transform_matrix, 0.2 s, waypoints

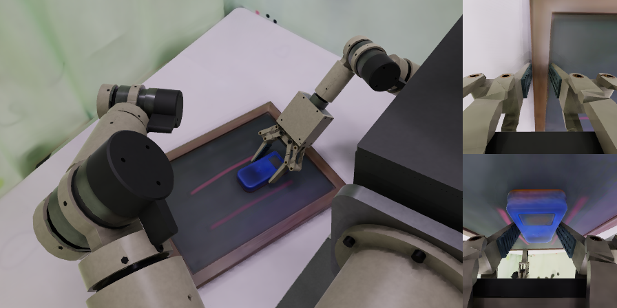R 323 -65 27, 19 63 -76, -95 31 2, 56. L 472 161 27, 0 0 -100, -31 -95 0, 25. Camera 43 396 861, 36 -44 -82, -78 -63 0
right matrix: -0.250 -0.950 0.190 0.323 -0.715 0.313 0.626 -0.065 -0.653 0.021 -0.757 0.027; gripper: 0.056
left matrix: 0.950 -0.311 -0.005 0.472 -0.311 -0.950 0.004 0.161 -0.006 -0.002 -1.000 0.027; gripper: 0.025

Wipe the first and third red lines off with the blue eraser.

right matrix: -0.239 -0.950 0.200 0.326 -0.728 0.312 0.611 -0.054 -0.643 0.000 -0.766 0.027; gripper: 0.050
left matrix: 0.950 -0.312 -0.005 0.472 -0.312 -0.950 0.004 0.162 -0.006 -0.002 -1.000 0.027; gripper: 0.000
